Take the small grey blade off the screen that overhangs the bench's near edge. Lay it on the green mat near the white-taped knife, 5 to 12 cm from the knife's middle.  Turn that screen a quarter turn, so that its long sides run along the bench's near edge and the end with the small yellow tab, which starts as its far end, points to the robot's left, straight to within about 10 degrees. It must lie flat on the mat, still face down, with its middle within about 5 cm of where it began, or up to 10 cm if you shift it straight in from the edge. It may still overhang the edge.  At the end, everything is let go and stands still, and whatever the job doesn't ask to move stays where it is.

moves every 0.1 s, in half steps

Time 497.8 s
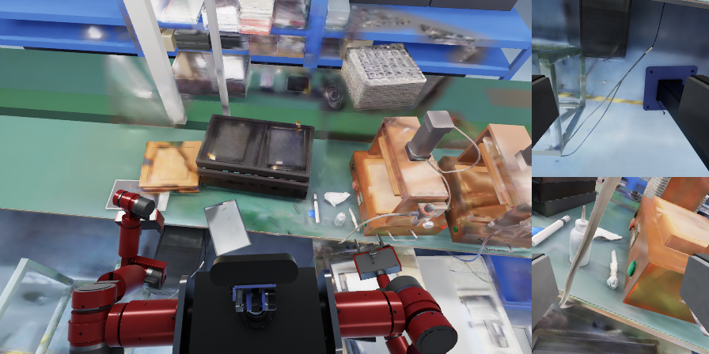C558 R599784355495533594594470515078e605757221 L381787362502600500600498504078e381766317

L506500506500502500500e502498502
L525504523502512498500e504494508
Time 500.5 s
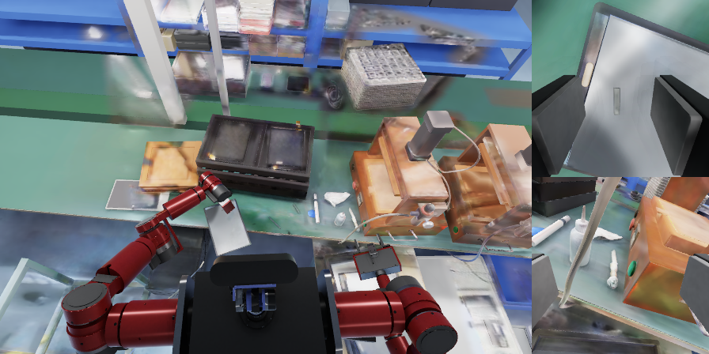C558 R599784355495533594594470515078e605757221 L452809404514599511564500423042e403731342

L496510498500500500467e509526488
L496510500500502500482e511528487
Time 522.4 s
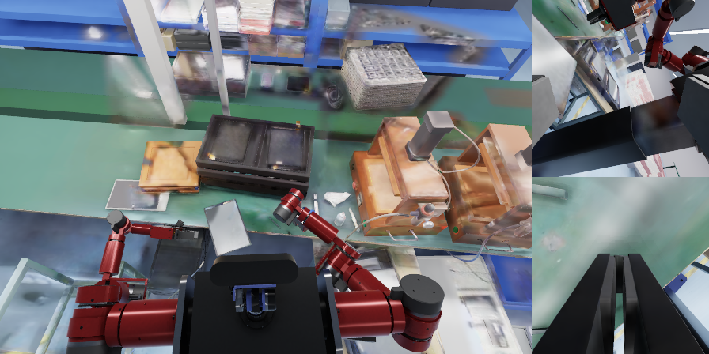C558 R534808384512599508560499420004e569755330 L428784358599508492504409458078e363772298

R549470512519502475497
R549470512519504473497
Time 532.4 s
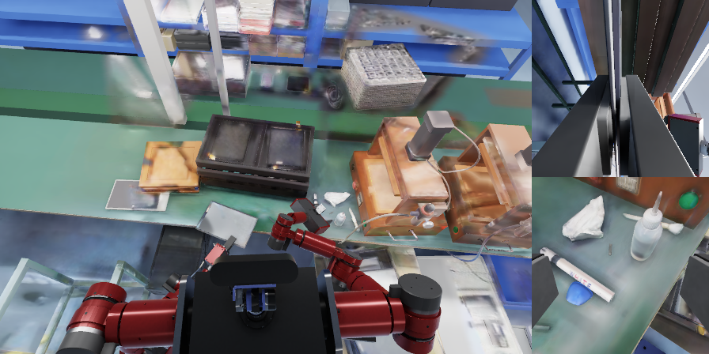C558 R559787383561569540555500417078e571760325 L463815367555500583500400500003e391784259

L517500515500468500498e630480464
L516498509500478496498e597482477
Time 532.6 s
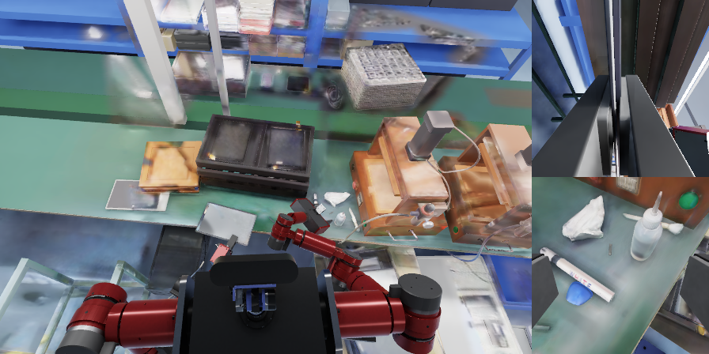C558 R559787383561569540555500417078e571760325 L465815369544499590501400499003e407782255

L513498513498478496498
L517500517498470500498
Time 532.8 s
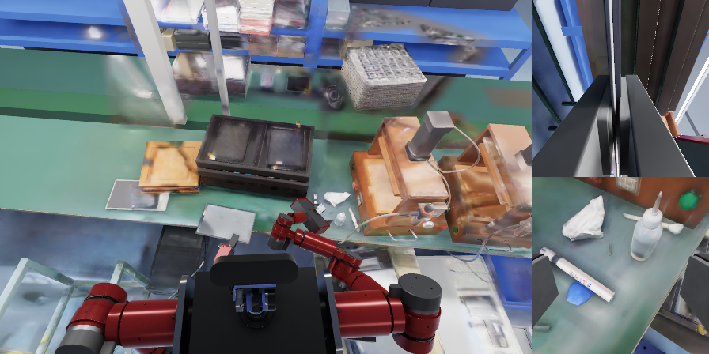C558 R559787383561569540555500417078e571760325 L466815371535499594501400499003e415779254

L515498513498478498498
L506498506498494498540
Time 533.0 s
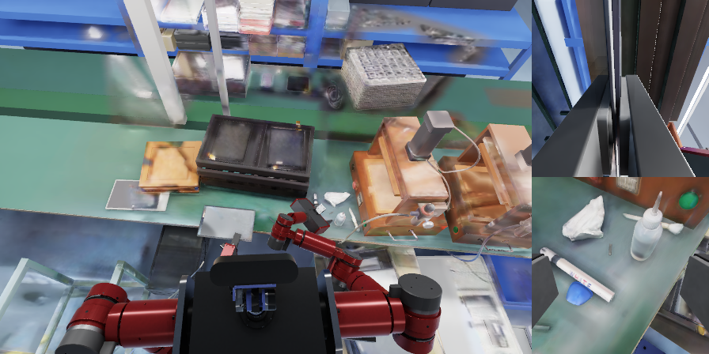C558 R559787383561569540555500417078e571760325 L467815372530500596500400500010e422777255

L500500502500500500540
L500502500500500500540
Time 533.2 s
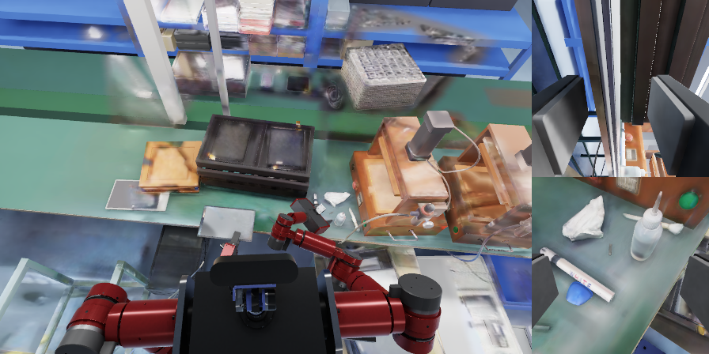C558 R559787383561569540555500417078e571760325 L467815372530500596500400500047e422777255

L500502500500500500540
L489486479500500500523
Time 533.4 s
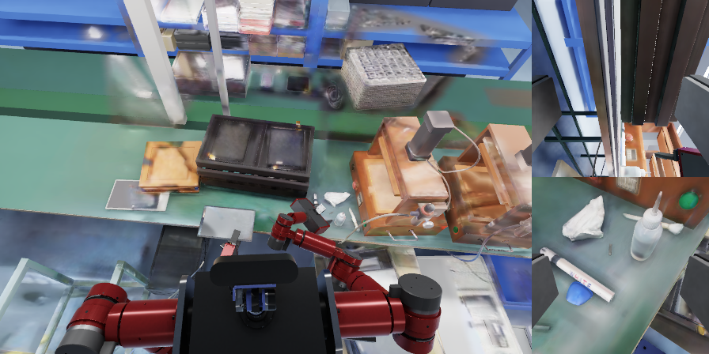C558 R559787383561569540555500417078e571760325 L467814371529500596500400500076e422777253

L476472459
L467462434500512500500
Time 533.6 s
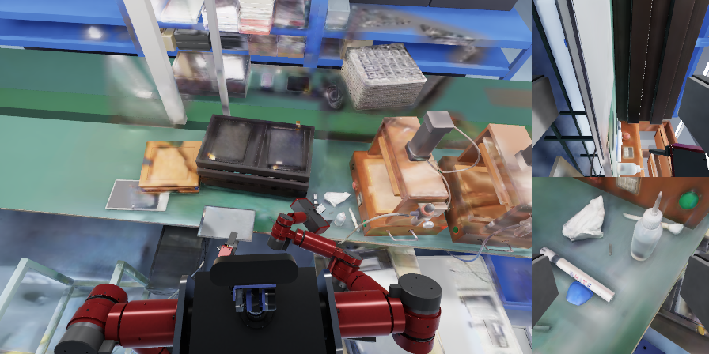C558 R559787383561569540555500417078e571760325 L463810366531500595500400500078e417777246

L462454422500524500500
L478476451500516502500
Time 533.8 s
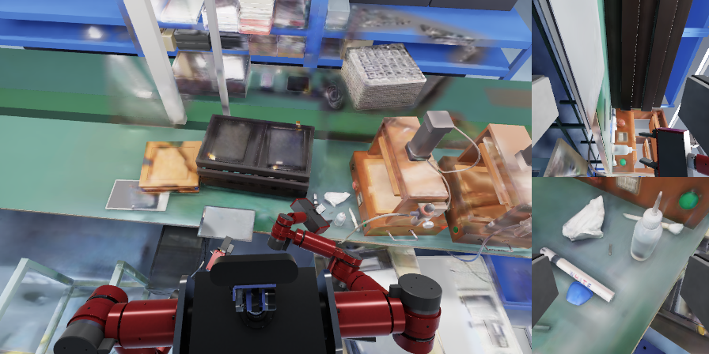C558 R559787383561569540555500417078e571760325 L460806360537500593499400500078e408778240

L497498484
hold
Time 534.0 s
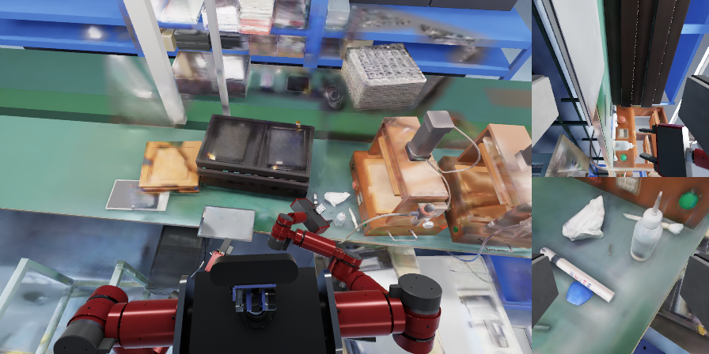C558 R559787383561569540555500417078e571760325 L460806358539500592500400500078e405778239

hold
hold
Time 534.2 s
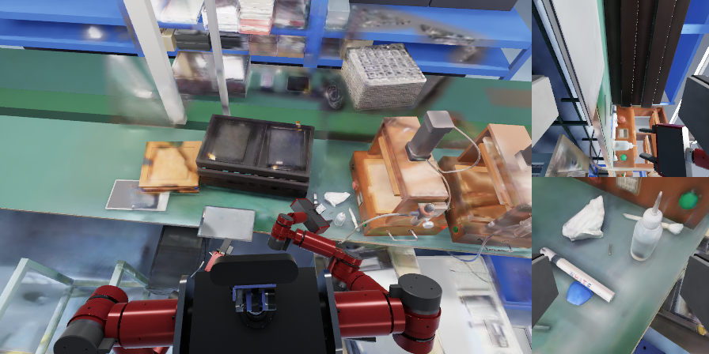C558 R559787383561569540555500417078e571760325 L460806358539500592500400500078e405778239

hold
hold
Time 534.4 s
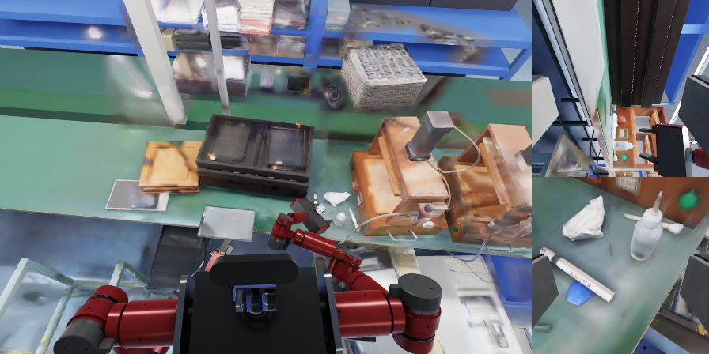C558 R559787383561569540555500417078e571760325 L460806358539500592500400500078e405778239

hold
hold
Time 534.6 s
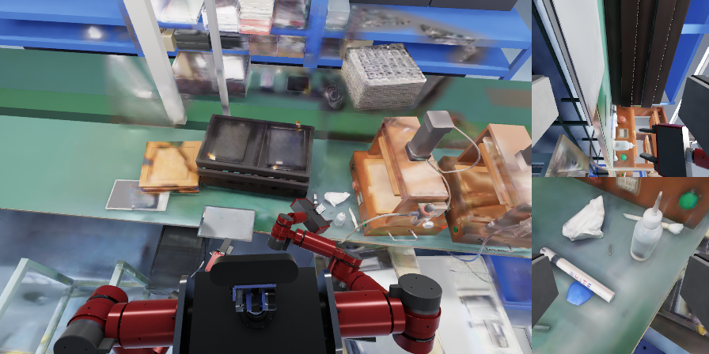C558 R559787383561569540555500417078e571760325 L460806358539500592500400500078e405778239

hold
hold
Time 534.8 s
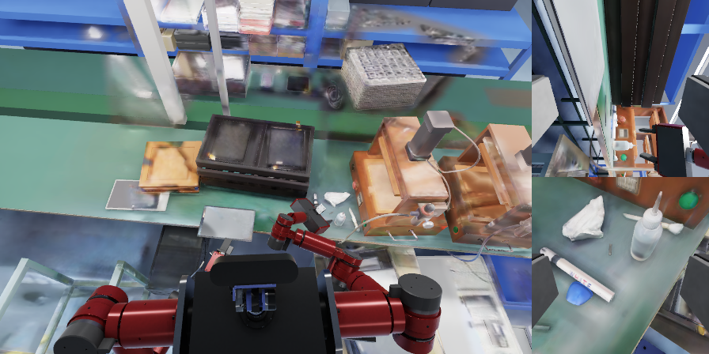C558 R559787383561569540555500417078e571760325 L460806358539500592500400500078e405778239

hold
hold
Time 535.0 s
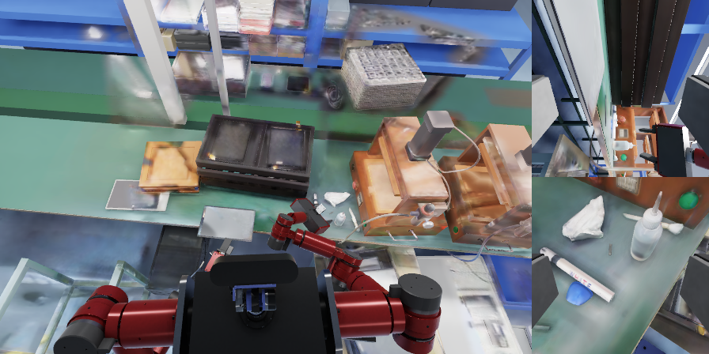C558 R559787383561569540555500417078e571760325 L460806358539500592500400500078e405778239

done
